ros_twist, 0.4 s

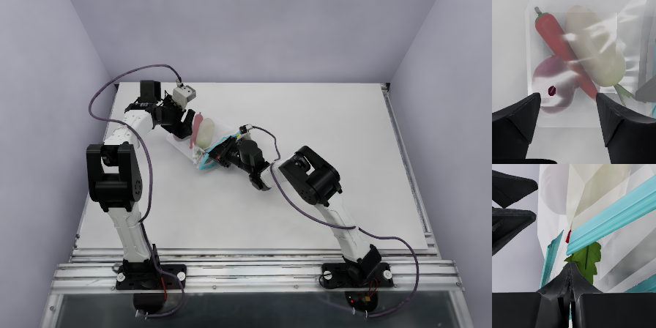R 415 159 53, 61 78 -15, 12 -27 -95, 0. L 485 240 105, 52 -45 -72, -65 -76 1, 65. Camera -170 29 967, 50 -1 -86, -1 -100 0

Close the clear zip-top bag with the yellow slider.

right_twist: {linear: {x: 0.010, y: 0.034, z: -0.002}, angular: {x: 0.00, y: -0.01, z: 0.00}}
right_gripper: {position: 0.000}
left_twist: {linear: {x: 0.000, y: 0.001, z: 0.000}, angular: {x: 0.00, y: -0.01, z: 0.00}}
left_gripper: {position: 0.065}
